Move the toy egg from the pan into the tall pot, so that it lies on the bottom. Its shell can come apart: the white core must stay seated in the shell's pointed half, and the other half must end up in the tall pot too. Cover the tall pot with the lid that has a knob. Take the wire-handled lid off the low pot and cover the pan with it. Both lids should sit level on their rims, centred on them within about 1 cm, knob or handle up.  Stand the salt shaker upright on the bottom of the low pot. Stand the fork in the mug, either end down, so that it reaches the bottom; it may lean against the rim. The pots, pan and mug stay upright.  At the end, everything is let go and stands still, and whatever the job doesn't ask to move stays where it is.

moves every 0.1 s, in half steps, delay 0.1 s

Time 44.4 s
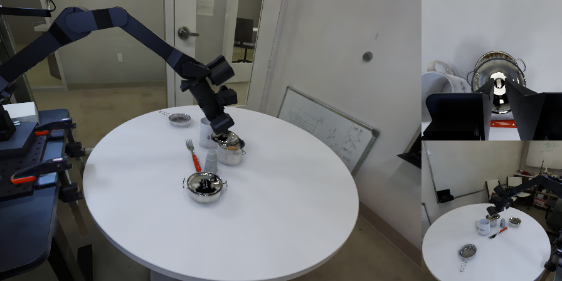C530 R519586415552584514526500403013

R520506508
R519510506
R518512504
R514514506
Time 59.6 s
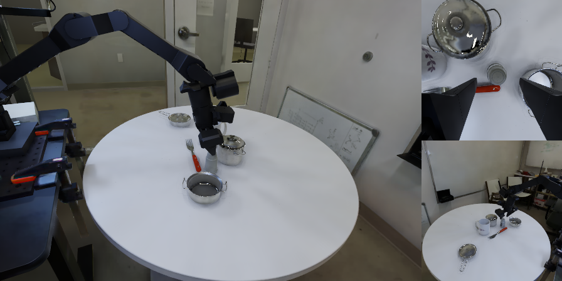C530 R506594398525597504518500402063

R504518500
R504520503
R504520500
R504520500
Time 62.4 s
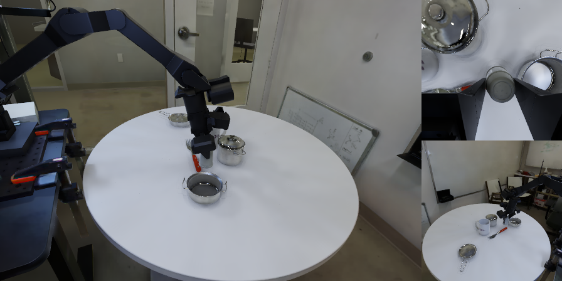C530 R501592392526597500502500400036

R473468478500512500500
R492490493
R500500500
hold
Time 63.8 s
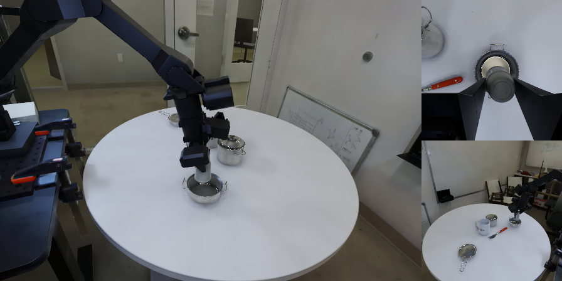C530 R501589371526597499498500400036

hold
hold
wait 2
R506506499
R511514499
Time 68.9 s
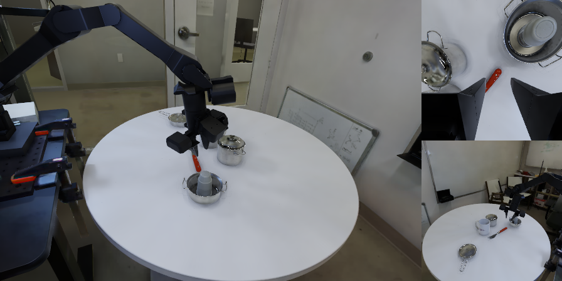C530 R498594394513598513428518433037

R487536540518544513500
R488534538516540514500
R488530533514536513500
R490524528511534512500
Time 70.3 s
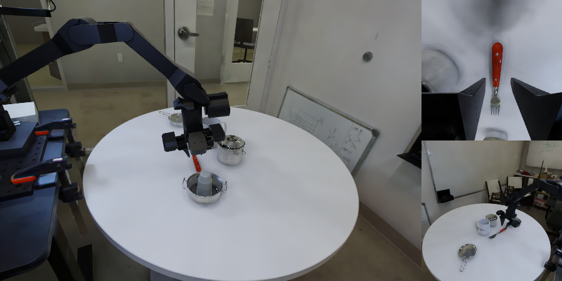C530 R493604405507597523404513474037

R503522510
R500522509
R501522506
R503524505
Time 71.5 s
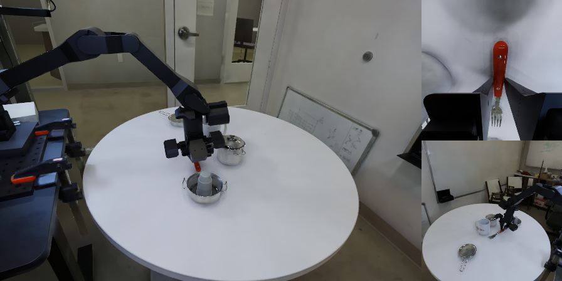C530 R494611408507597522404512474014

R500502500500500500491
R500500500500500500492
R500500500500500500495
R500500500500500500495
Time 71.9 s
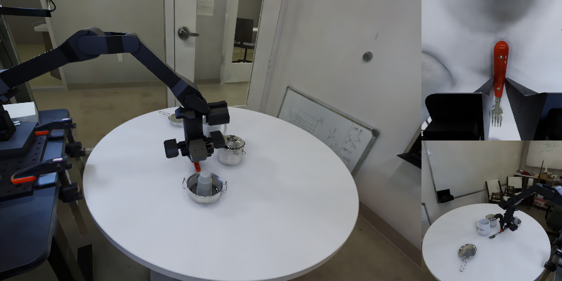C530 R494612408507597522404512474013

R500486500
R499470498
R504444529494490489490
R508426559487482480490
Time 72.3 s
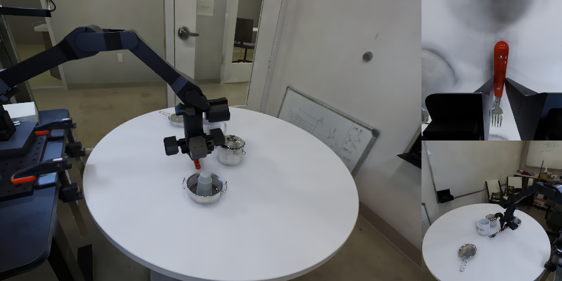C530 R494606409508597522405514473013

R510416580484476477490
R512412579485476476490
R510402554484478474490
R505392531484478474490
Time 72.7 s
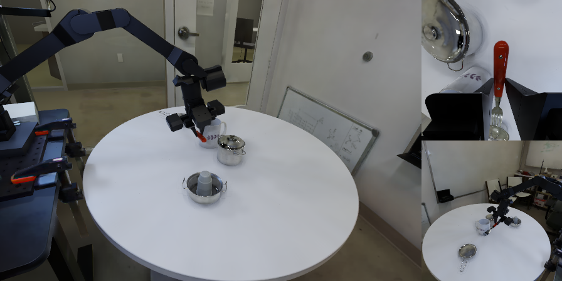C530 R496591423519597515413524457013

R501388511484478477490
R502390499484476477490
R502390499484476474490
R502388499484476474490
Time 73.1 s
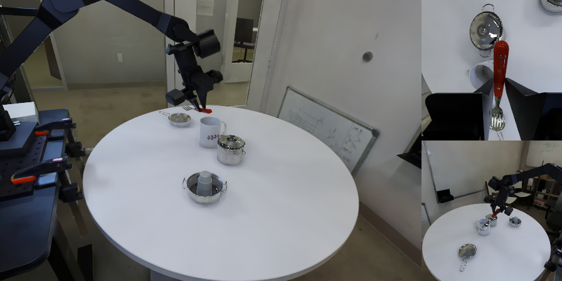C530 R497567425536593508429533438013

R499418498484478477490
R500446500484478477490
R500478500490486485490
R500494500497496495490
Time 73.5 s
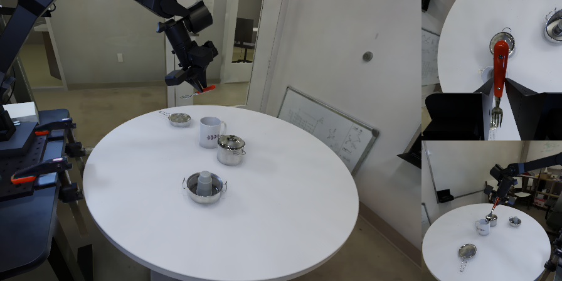C530 R498554426548587506444536425013

hold
hold
hold
hold
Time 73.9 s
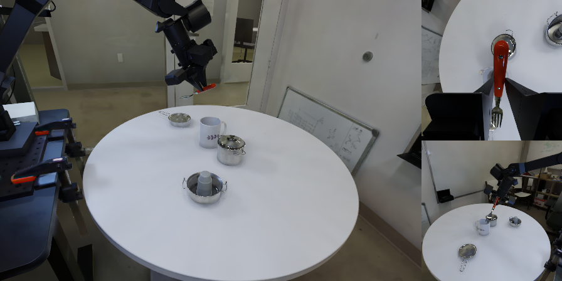C530 R498554425548587506444536426013

R505500502499496498490
R517500507495488491490
R532500513493480481490
R544502520487472475490
R554500522483468471490
R558498524480464465490
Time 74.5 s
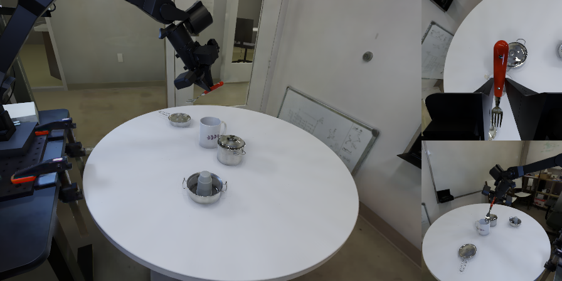C530 R506555429560580510464537414013

R557494522478464462490
R551492521476468463490
R545490517475472465490
R537490515477476469490
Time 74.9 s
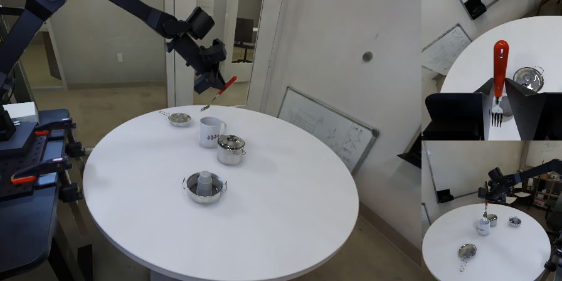C530 R517554433575564515495528404013

R526492511483482475490
R515494508490490485490
R505500502495498496490
hold
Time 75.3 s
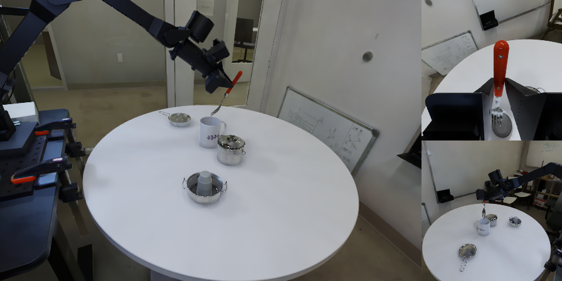C530 R520553435581556517506520402013

hold
hold
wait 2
R498508501
R499518498
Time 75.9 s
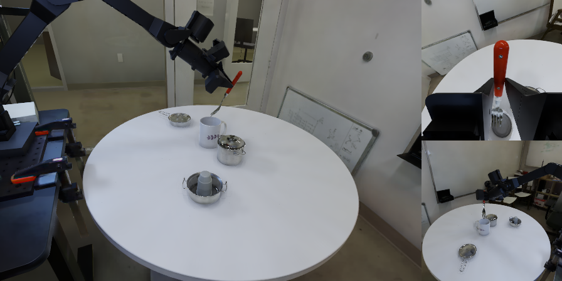C530 R520553435581557517506520402013

R496524502
R496524502
R495524503
R495524503
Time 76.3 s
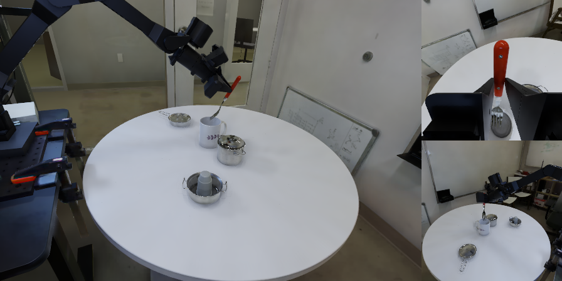C530 R520558435581557517506520402013

R496524502
R497524499
R496524500
R496526500
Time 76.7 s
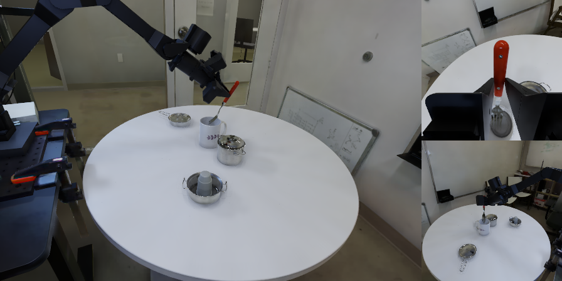C530 R519562435581557517506520402013

R496524502
R496524502
R497524499
R496524502
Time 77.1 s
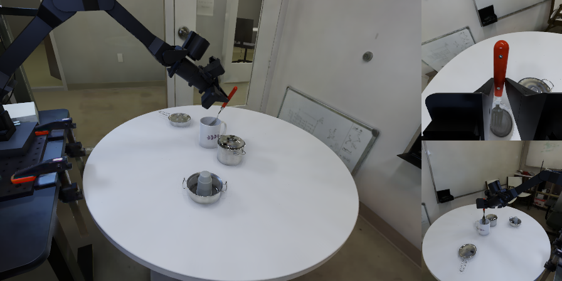C530 R518567436581557517506520402013

R495526503
R495524503
R496524500
R497522499
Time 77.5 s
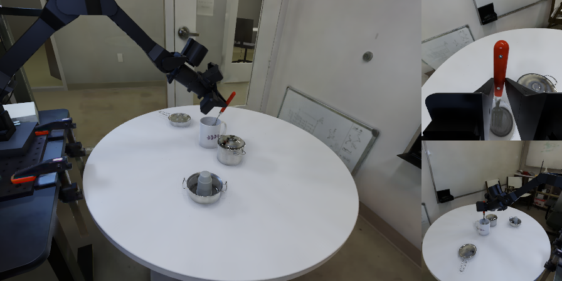C530 R517571436581557517506520402013

R496524502
R496522502
R495526503
R495526503
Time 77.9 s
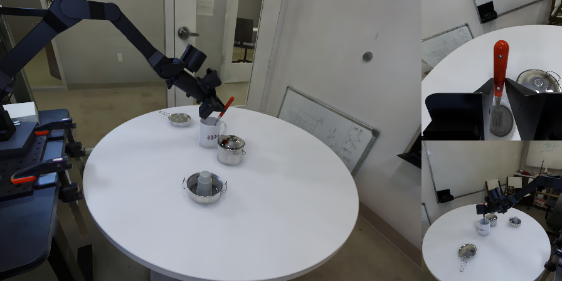C530 R516576436581557517506520402013

R497518499
R497512499
R498508501500500500523
R500502500500500500523
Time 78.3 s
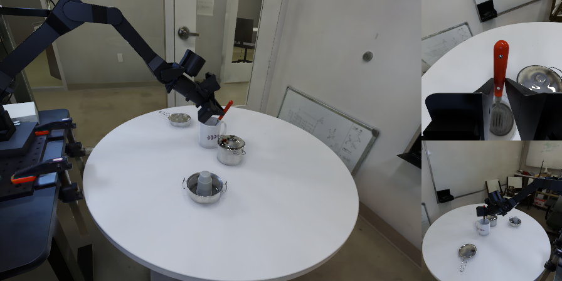C530 R516579436581556517506520402015

R500500500500500500519
hold
hold
hold
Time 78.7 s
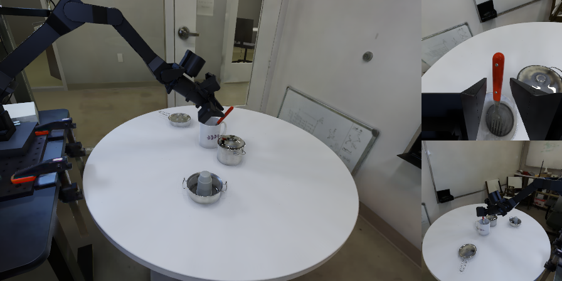C530 R516579436581556517506520402034

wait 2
R490490498
R479478495
R464462492500500500540
R454448490500500500540
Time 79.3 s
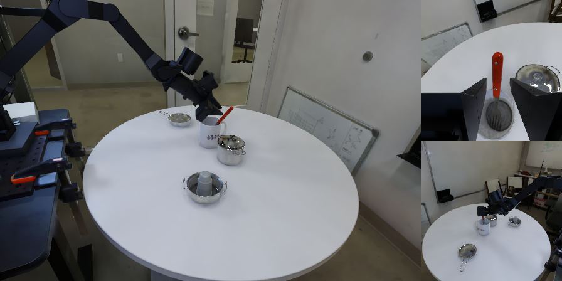C530 R512575435581557517506520402049

R443438489500500500538
R435432488500500500516
R440436488500500500505
R446442487
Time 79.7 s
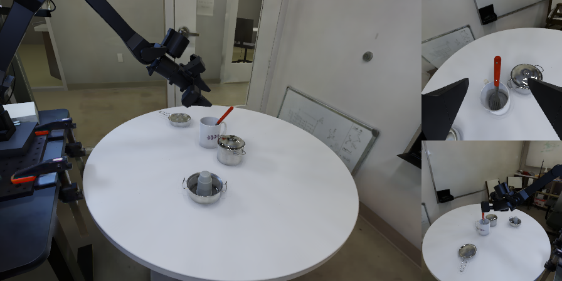C530 R500561434581556517507520402087

R469468493
R490490498
hold
hold
